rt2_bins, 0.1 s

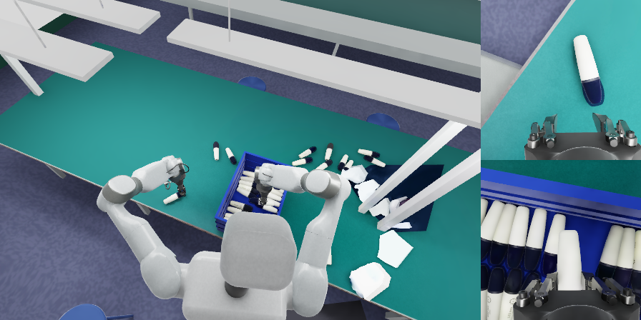R 481 -103 150, 1 -2 -100, -100 5 -1, 33. L 517 353 109, -1 -4 -100, 92 40 -3, 56. Camera -108 1 1444, 55 3 -83, 9 -100 3

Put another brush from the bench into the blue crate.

0 127 127 120 129 127 121 197 128 137 123 131 127 135 97
